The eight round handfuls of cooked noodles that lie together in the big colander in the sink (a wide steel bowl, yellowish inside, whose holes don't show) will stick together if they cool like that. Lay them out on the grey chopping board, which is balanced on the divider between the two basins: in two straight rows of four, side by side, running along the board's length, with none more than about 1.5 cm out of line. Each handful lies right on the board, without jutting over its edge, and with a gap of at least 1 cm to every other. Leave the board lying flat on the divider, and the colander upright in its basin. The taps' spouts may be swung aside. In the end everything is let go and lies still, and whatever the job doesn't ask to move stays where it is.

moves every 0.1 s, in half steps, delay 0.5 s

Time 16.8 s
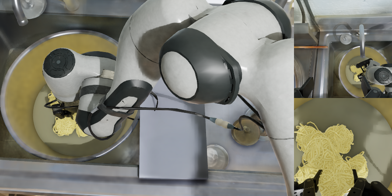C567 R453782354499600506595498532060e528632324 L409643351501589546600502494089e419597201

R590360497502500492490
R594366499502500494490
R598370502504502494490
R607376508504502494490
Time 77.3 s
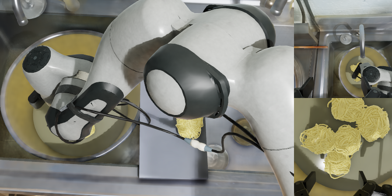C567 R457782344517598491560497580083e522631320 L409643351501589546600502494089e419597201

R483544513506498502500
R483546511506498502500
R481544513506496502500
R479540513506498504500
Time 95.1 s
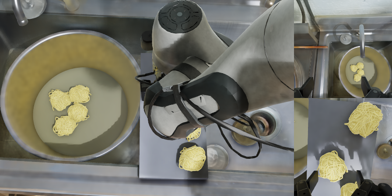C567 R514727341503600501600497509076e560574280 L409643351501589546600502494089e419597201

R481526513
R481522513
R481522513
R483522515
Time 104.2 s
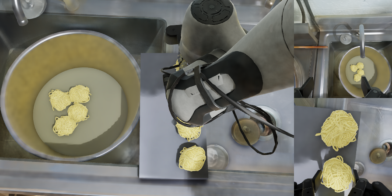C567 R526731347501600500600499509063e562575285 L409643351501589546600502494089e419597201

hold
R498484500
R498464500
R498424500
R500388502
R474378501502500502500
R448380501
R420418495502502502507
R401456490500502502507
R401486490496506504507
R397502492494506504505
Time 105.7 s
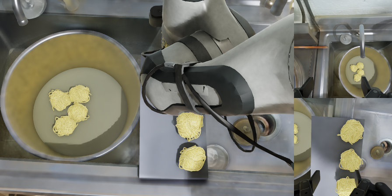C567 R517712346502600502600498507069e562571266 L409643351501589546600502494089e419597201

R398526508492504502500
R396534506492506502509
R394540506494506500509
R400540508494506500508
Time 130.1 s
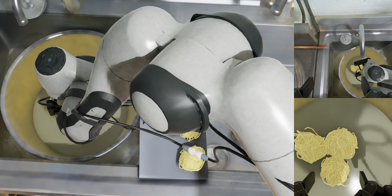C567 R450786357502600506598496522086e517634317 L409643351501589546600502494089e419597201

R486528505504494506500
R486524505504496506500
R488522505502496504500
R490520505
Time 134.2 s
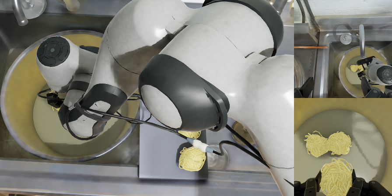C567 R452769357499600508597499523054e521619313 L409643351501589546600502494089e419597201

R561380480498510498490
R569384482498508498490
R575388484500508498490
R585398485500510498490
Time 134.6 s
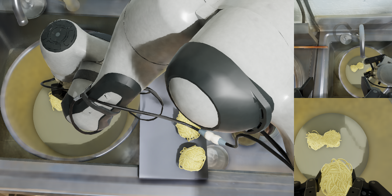C567 R460751355500600508598499518054e529602308 L409643351501589546600502494089e419597201

R591406485500510498490
R593422485500508500490
R591436487500508500490
R576450490500506500490
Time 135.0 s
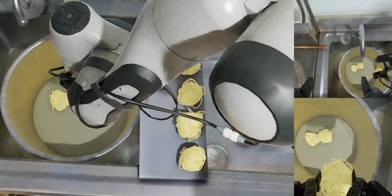C567 R469735352501600507599499512054e539589300 L409643351501589546600502494089e419597201

R574464494502506500490
R572472496502506500490
R562478498502506500490
R552504503
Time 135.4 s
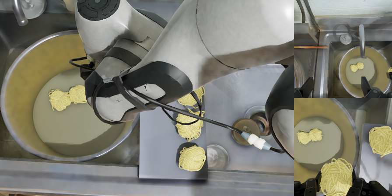C567 R483723350501600506600498507054e549580290 L409643351501589546600502494089e419597201

R539522508
R527536510502502504490
R513530513
R497532520
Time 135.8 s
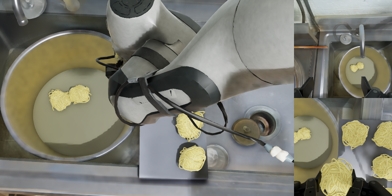C567 R497719348503600505600497502054e555575282 L409643351501589546600502494089e419597201

R485534525
R480536527
R480538527
R480536527
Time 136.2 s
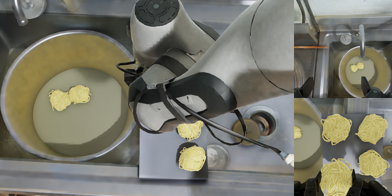C567 R506723345503600505600497500054e557574280 L409643351501589546600502494089e419597201

R478532527
R476528527
R474526528
R474524528
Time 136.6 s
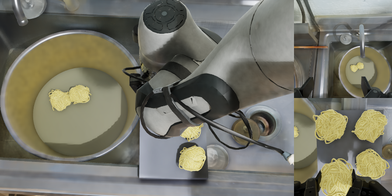C567 R508726345502600505600498500054e557575282 L409643351501589546600502494089e419597201

R474518530
R472514528
R472510530
R470506530
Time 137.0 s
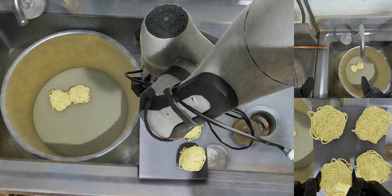C567 R509730345502600505600498501054e556576286 L409643351501589546600502494089e419597201

R470506530
R470506530
R471506526
R477506521
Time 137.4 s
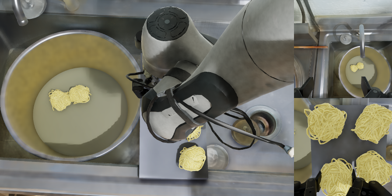C567 R509732345502600504600498501054e556577287 L409643351501589546600502494089e419597201

R487506515
R494502508
hold
R502494498
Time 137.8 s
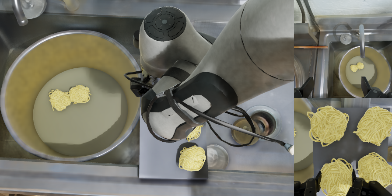C567 R507732346502600506600498500054e555577288 L409643351501589546600502494089e419597201

R504494496
R504494496
R504494496
R504494496
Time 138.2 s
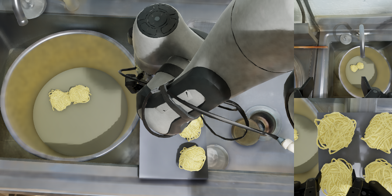C567 R505733349502600506600498500054e553579291 L409643351501589546600502494089e419597201

R504494496
R504494496
R504494496
R506494492
R505494488
R505494488
R505496490
R506496492
R506496494
R504496496
R504496496
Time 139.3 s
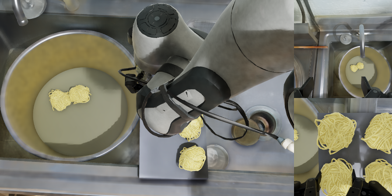C567 R505733348502600506600498500054e553579291 L409643351501589546600502494089e419597201

R504496496502500500514
R502498496502500500513
R502498498500500500513
R500500500500500500507
hold
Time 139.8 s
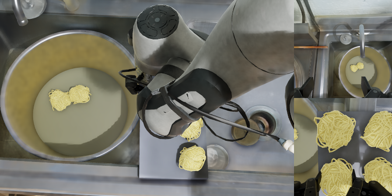C567 R505733348502600506600498500054e554578290 L409643351501589546600502494089e419597201

hold
hold
hold
hold
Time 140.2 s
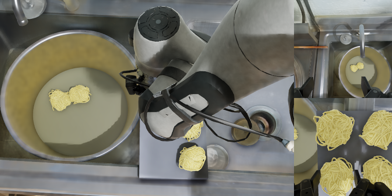C567 R506732347502600507600498500067e554578289 L409643351501589546600502494089e419597201

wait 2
R500484500
R500464500
R500424500
R500390498
R479374491500502500500
R459374488502506500500
R435416482502512502509
R415458479502518502509
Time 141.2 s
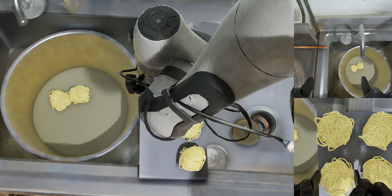C567 R505731348502600507600498500067e555577288 L409643351501589546600502494089e419597201

R413492479498520502508
R407518485498520500506
R404530498498520500506
R406538505498520500505
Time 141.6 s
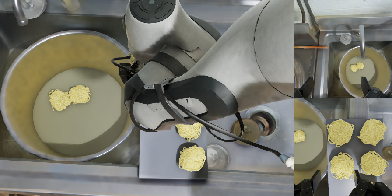C567 R502716347503600509600497498068e558573276 L409643351501589546600502494089e419597201

R401548512496520500500
R399554516498520500500
R403554518498520500500
R405562523498520500500
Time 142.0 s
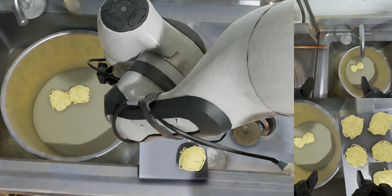C567 R491711342502599512599499488079e557572273 L409643351501589546600502494089e419597201

R408568529500520498500
R418566533500520498500
R418572537500520498500
R420578541500520498500
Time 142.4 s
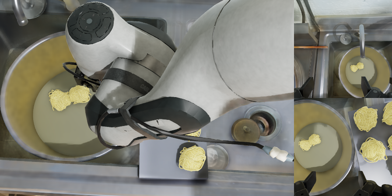C567 R481715342503599513598500479082e552575280 L409643351501589546600502494089e419597201

R428574542502518498500
R430580544502518498500
R431584548502518498500
R435580546502518498500
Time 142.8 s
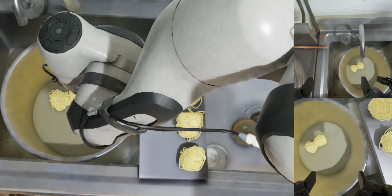C567 R468723343503599513595501468082e543581289 L409643351501589546600502494089e419597201

R435584550504518498500
R435588550504518498500
R439584548504518496500
R439588548504518496500
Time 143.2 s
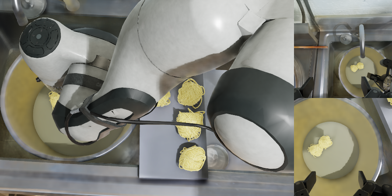C567 R459732346504599514591502459082e535589296 L409643351501589546600502494089e419597201

R437590550504518496500
R441586547504518498500
R441590549504518498500
R443590547504518498500
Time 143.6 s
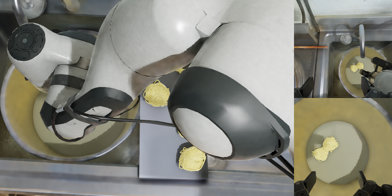C567 R451741351505599515587503451082e526599301 L409643351501589546600502494089e419597201

R446584543502518498500
R458568534502514498500
R466562528500510498500
R473556522500508498500
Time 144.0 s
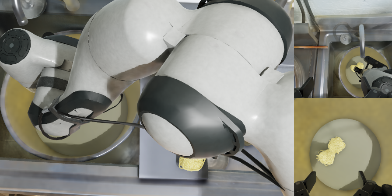C567 R443751356506599516583504444082e519610304 L409643351501589546600502494089e419597201

R479552519498508498500
R483550515498508498500
R485546513498508498500
R487544511498508498500
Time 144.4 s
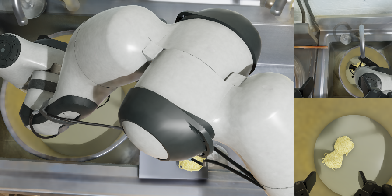C567 R437760360507598518579505439082e513620306 L409643351501589546600502494089e419597201

R487542511498506496500
R488540509498506496500
R488540509496506498500
R490536509496506498500
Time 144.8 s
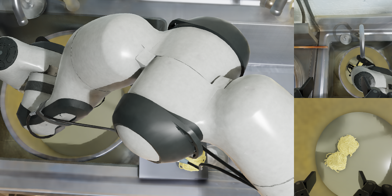C567 R435765362507598518578506438082e511626306 L409643351501589546600502494089e419597201

R492530506496506498500
R494526504496506498500
R496522504496506498500
R498520502496506498500
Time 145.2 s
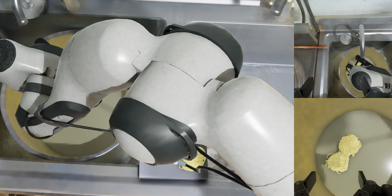C567 R433768363508598519577506437082e510630306 L409643351501589546600502494089e419597201

R498520502496506498500
R496520502
R496516502
R496510502
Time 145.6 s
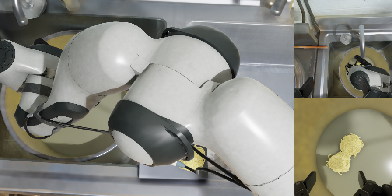C567 R433770364508598519577506436082e509632307 L409643351501589546600502494089e419597201

hold
R500496502
R502492502
R502494500
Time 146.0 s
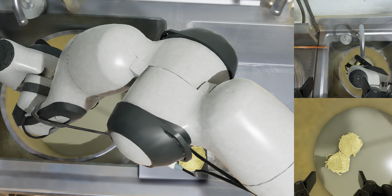C567 R433772364509598517575504434082e509634307 L409643351501589546600502494089e419597201

R504494498
R504496498
R504496498
R504496498
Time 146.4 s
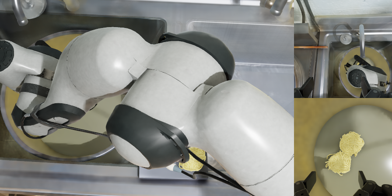C567 R432773364509598517575504434082e508636307 L409643351501589546600502494089e419597201

R504496498
R504496498
R506522504
R506548508
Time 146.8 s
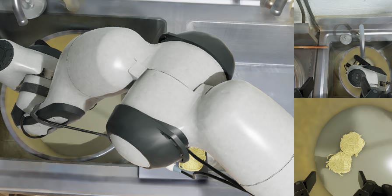C567 R432773365509598517575504434082e508636307 L409643351501589546600502494089e419597201

R507568512
R503580512
R493570514
R487564515
R483554517502500506500
R483548515502500506500
R483544515502500506500
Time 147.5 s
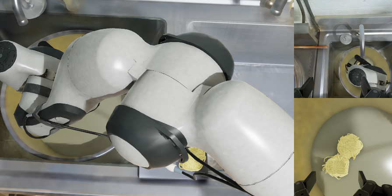C567 R434775365511598517575503434082e508637307 L409643351501589546600502494089e419597201

R483534513502500506500
R485532511502498506500
R487532511502498506500
R489534511502500506500
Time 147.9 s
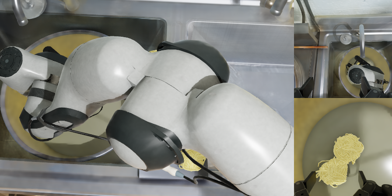C567 R436783365512598516575501434082e508644308 L409643351501589546600502494089e419597201

R489536511502500506500
R488534509502500506500
R486528509502500506500
R484524509502500506500
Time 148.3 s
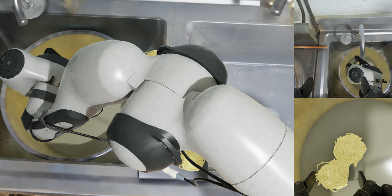C567 R436787366512598516575501434082e507648308 L409643351501589546600502494089e419597201

R484520509502500506500
R484518507502498506500
R486518507502498506500
R488516507
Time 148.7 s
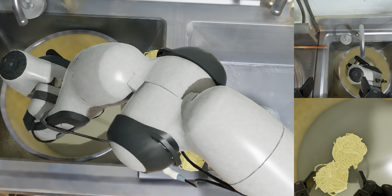C567 R436789366512598516575501434082e507650308 L409643351501589546600502494089e419597201

R492512504
R496506504
hold
hold
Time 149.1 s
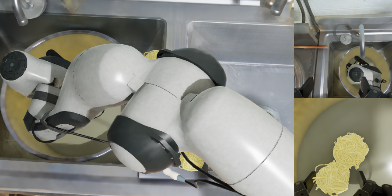C567 R436790367512598516575502434082e507651308 L409643351501589546600502494089e419597201

R500496500
R502496498
R502498498
R504498498
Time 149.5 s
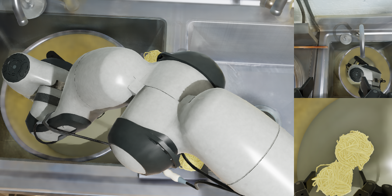C567 R435792367509598517575504434082e507653308 L409643351501589546600502494089e419597201

R504498498
R504498498
R504498498
R504498498
R504498498500500500460
R504498498500500500460
R504498498500500500460
R504498498500500500460
R504498498500500500460
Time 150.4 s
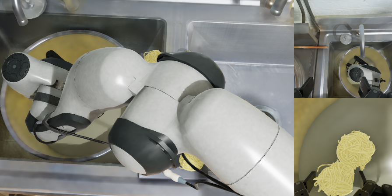C567 R434792368509598517575504434082e507654308 L409643351501589546600502494089e419597201

R504498498500500500460
R504498498500500500460
R504498498
R504498498
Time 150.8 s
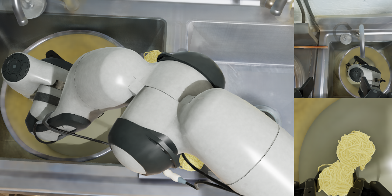C567 R434792368509598517575505434057e507654308 L409643351501589546600502494089e419597201

R504498498
hold
R504480498
R504460496
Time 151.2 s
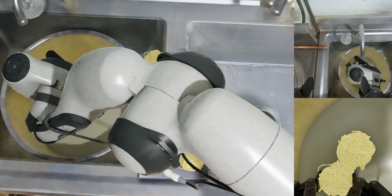C567 R434792368509598517575505435056e507653308 L409643351501589546600502494089e419597201

R512424491
R519392485
R535372474500504498490
R548366461
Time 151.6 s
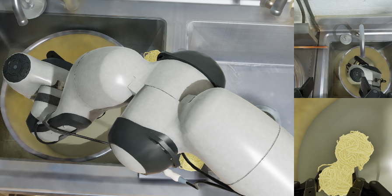C567 R435792367509598517576504435056e507652308 L409643351501589546600502494089e419597201

R561370448500508498490
R569378442500508500490
R573384438500508500490
R573386438502508500490
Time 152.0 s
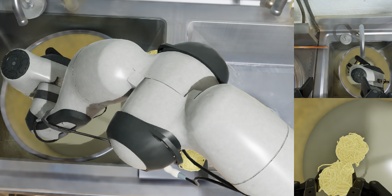C567 R436784366509598517576505435056e508643308 L409643351501589546600502494089e419597201

R569386438502508500490
R565384440502508500490
R561384442502508502490
R559384445504508502490
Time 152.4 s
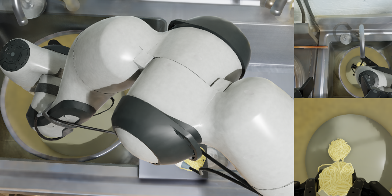C567 R443766360510598516575504434056e512623305 L409643351501589546600502494089e419597201

R563386444502508502490
R565390444502508502490
R571394446502508502490
R577398446502510502490
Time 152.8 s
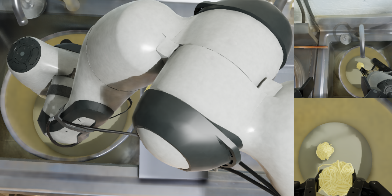C567 R454751352511598515573502432055e519604299 L409643351501589546600502494089e419597201

R577410451500510502490
R576420460500510502490
R564432470500508502490
R565442476500508502490
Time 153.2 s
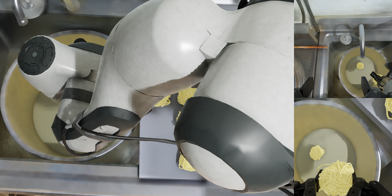C567 R464737344511598516572503431055e530590291 L409643351501589546600502494089e419597201

R569448478500508502490
R563454484500506502490
R567458486
R569462488502504502490
